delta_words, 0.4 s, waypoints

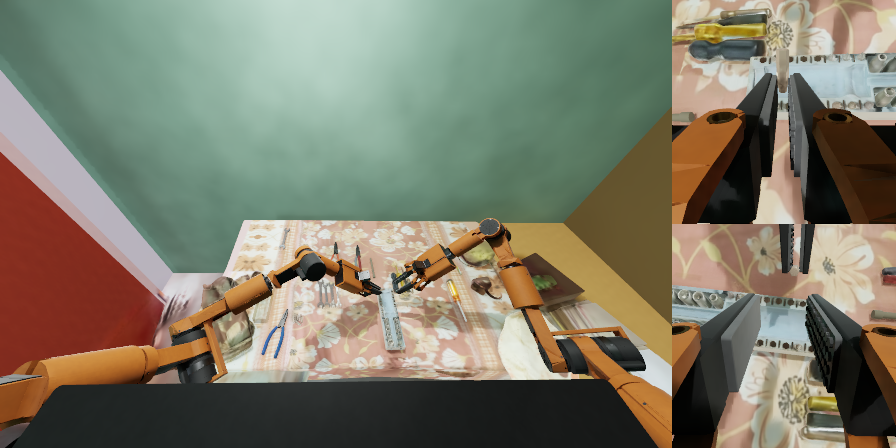R 212 684 417, -63 77 -8, -13 -1 99, 28. L 141 714 418, 70 71 9, 5 8 -100, 6. Base. Camera 791, 0 69 73, 100 0 0

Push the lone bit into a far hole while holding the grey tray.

R right 0 open 2 L right 16 up 4 near 6 tipnear 4 ccw 5 tipright 5 close 4 B500500500
